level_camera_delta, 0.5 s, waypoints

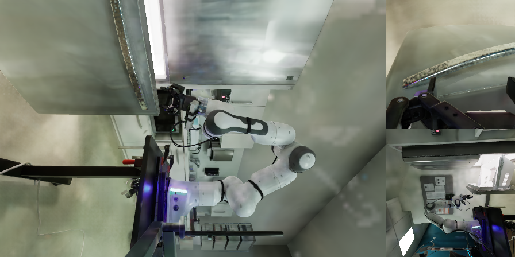R 62 153 -718, 22 98 1, 84 -19 52, 87. Camera 131, -11 0 -99, 0 -100 0

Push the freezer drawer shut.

R500525499500501499460
